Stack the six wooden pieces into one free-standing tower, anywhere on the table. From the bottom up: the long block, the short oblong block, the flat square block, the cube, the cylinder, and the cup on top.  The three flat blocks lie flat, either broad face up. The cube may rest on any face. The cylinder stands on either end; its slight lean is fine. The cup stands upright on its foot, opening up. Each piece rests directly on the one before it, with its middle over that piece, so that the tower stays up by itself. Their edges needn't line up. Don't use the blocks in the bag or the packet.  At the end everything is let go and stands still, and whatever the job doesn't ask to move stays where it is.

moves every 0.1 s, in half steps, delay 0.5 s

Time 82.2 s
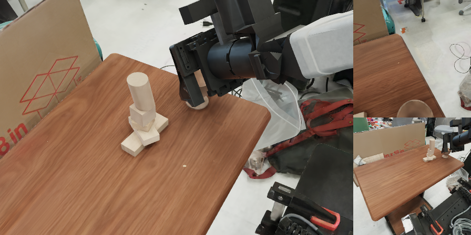C547 R509636395452561564580500560073

R487470520505502505494
R487470519505502505494
R489472519505502505488
R490474517506502503488
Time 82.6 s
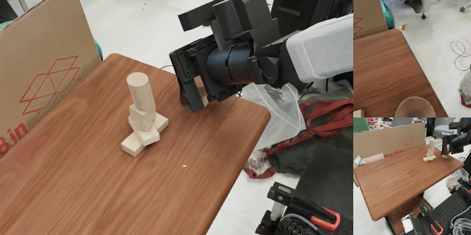C547 R509639395453562563580500560073

R492476515506502503488
R497486510502502502488
R499494504500500500488
R500498502500500500488
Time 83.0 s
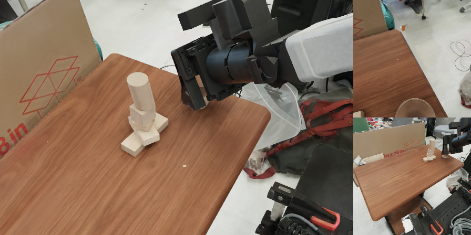C547 R508638396452561563580500560063

R500498502502500500494
R500500502500500500494
R497454506507500505494
R492406511515500512504
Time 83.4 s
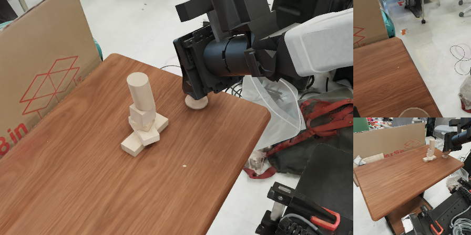C547 R507635397452560564580500560045

R491376509519500513500
R489344507520498515500
R489354505520498515500
R482348485515492512500
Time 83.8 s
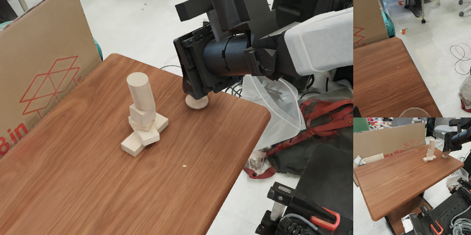C547 R507635397452560564580500560044

R477352463507488505500
R467344441504482503500
R463360457509484507500
R451350447511480508500
R446364422507478505500
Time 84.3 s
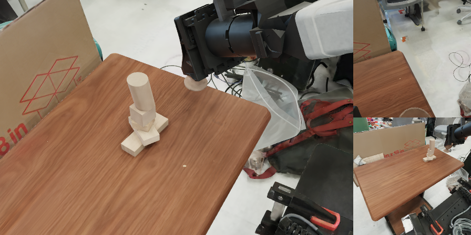C547 R507623398450555566580500560044

R439368399505476505500
R448386420509480509500
R453404429511484511500
R466426439509488509500
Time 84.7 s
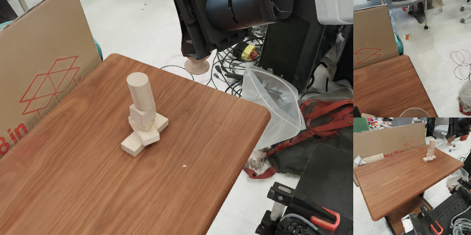C547 R506610393449559563578500563044

R472442440507490507500
R477450443505492505500
R483460443503492504500
R489468448502494502500
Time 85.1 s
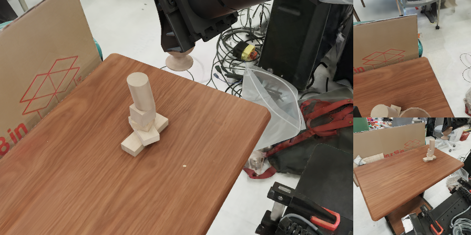C547 R498599381444560557571500570044

R498474457
R500486466
R504490472500500500500
R505494476
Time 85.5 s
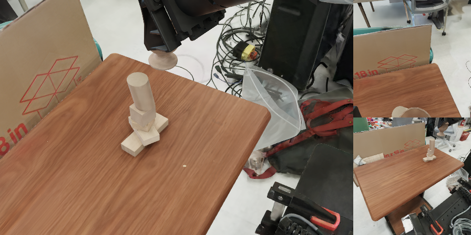C547 R492594375440558555567500574044

R503496478500500500500
R503502478498500498500
R501502478
R501502478
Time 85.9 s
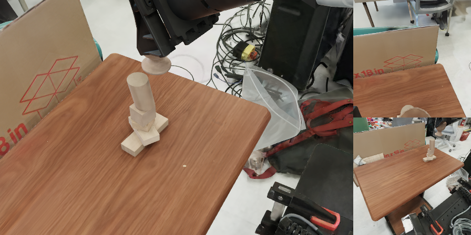C547 R491594373439558553566500575044

R501502478
R501502478
R501502478
R501502478
R501498480
R502488488
R503480496
R504478501
R502484500
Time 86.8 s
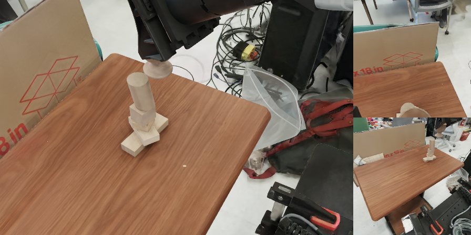C547 R491596372440559553566500575044

R502494500
hold
R500506502
R500506500
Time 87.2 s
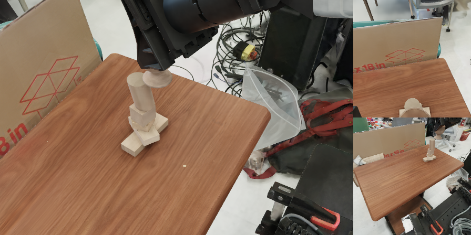C547 R491596370440560553566500575044

R500506502
R500506502
R500504502
R500504502
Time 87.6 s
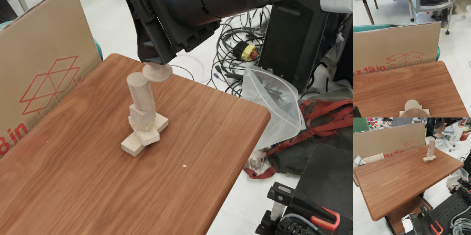C547 R491594370439559553566500575044

R500504502
R500504502
R491496509500500502500
R480488517501500504500
R464492531
R450498542
R459512535
R471524524
R475524519
R480524515
R485528510
R489524509
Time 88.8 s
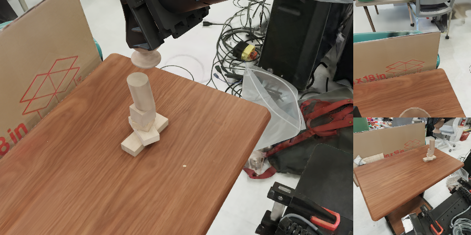C547 R487592373438557554566500575044

R491534505
R496544501495500495500
R498552500495500493500
R500558498493500493500
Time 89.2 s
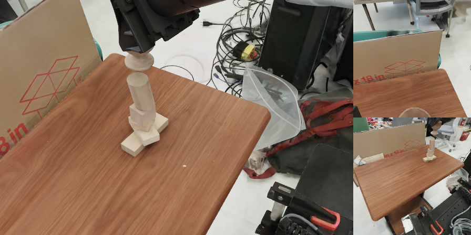C547 R485594375438557554566500575044

R500558498493500493500
R500554498493500493500
R498548500495500493500
R498544500495500493500
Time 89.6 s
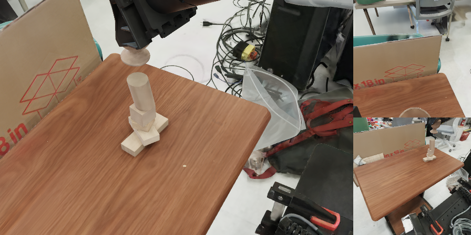C547 R484593376437555555566500575044

R498540500495500495500
R498540500495500493500
R498540500495500493500
R496540501495500495500
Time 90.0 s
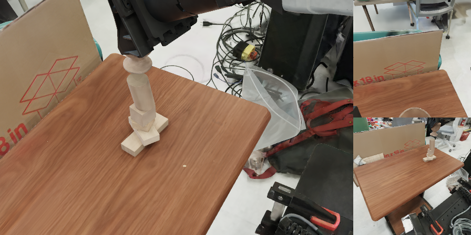C547 R484596376438556554566500575044

R498534500497500496500
R498522500
R498506500
hold
hold
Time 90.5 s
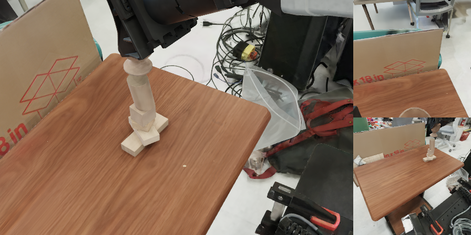C547 R484598376438557554566500575044

R498498500500498500531
R498500500500498500531
R498500500500498500521
hold
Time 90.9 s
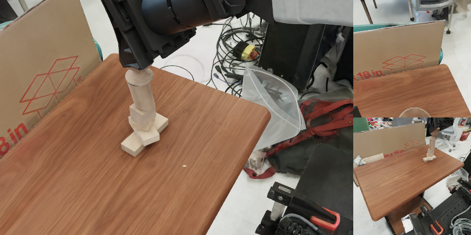C547 R484602376440559553566500575044

hold
hold
R510456489505500505500
R521412481509500511500
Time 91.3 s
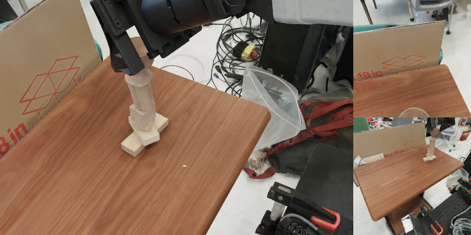C547 R484602376440559553566500575075

R541402463509500509500
R557388449509500509500
R552394454509500509500
R550410454507500507500
R548436458
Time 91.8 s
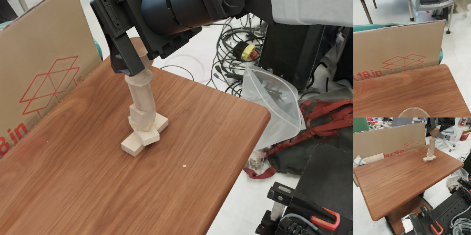C547 R484602376440560553566500575075

R548452458500500500500
R536456469
R532452474
R530452474503498504500
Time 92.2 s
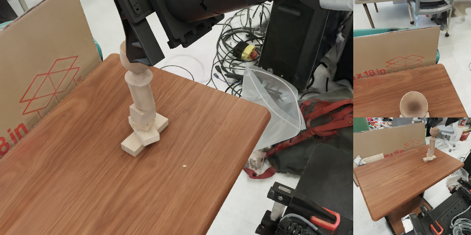C547 R491591370438557554566500575075

R527456477
R520466485
R515476490504500503500
R513486492
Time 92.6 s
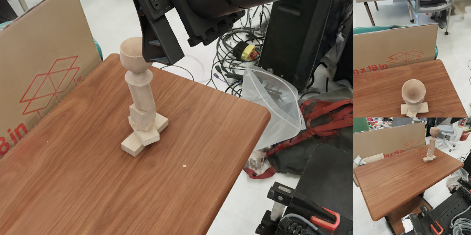C547 R496588365439558554566500575075

R511486495502500500500
R509490495
R506490497500500500500
R507490495
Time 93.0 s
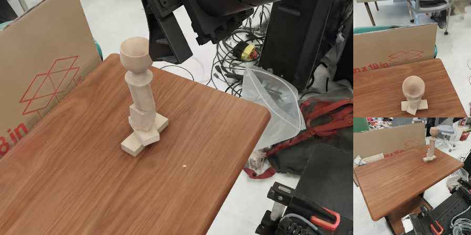C547 R498587363439559554566500575075

R506490497
R506488497
R506488497
R506488497
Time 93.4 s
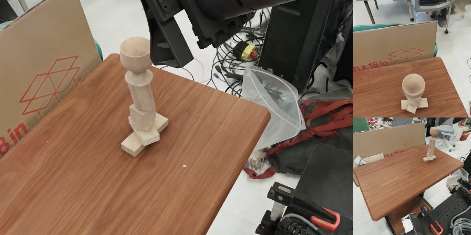C547 R498588363440559553566500575075

R506488497
R506488499
R504488499
R504488499
R504488499
R504488499
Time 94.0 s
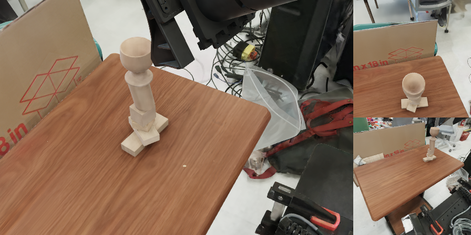C547 R499588363440560553566500575075

R504488499
R504490499
R502494500
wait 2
R502504500
hold
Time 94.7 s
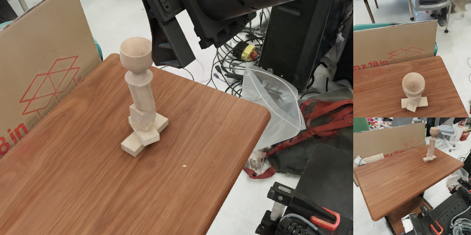C547 R499587363440559553566500575075

hold
hold
hold
hold
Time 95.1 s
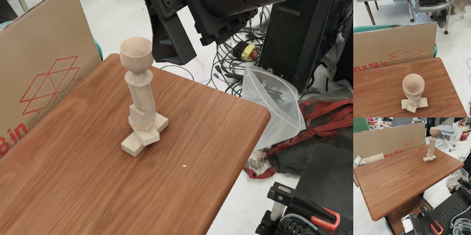C547 R499586363439559553566500575075

hold
hold
hold
hold
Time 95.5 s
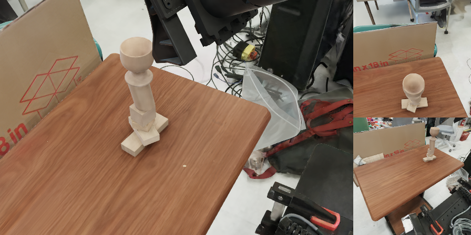C547 R499587363439559553566500575075

hold
hold
hold
hold
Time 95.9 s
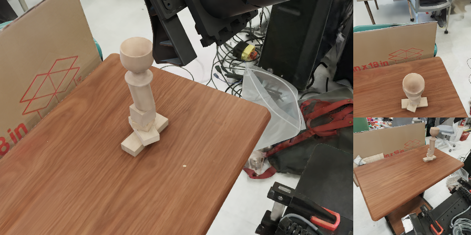C547 R499587363440559553566500575075

hold
hold
hold
hold
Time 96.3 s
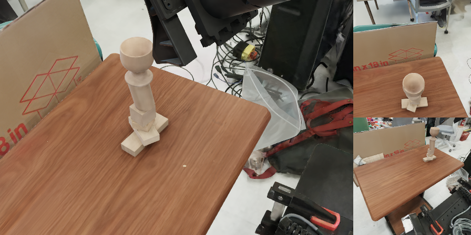C547 R499587363440559553566500575075

done
